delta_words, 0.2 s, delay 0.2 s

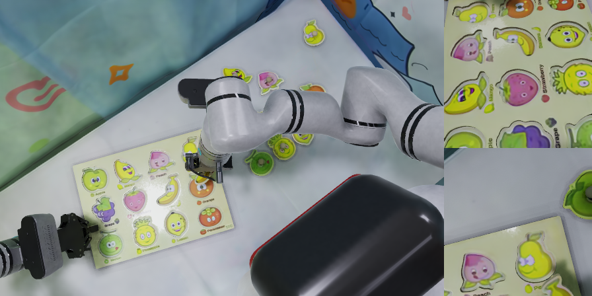R -31 799 93, -13 99 -12, 99 13 4, 11. L -269 846 -24, 45 87 22, 21 13 -97, 0. Camera 864, 0 99 17, 100 0 0

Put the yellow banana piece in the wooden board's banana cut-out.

R left 85 up 6 near 72 tipnear 5 cw 24 tipleft 7 close 11 L right 0
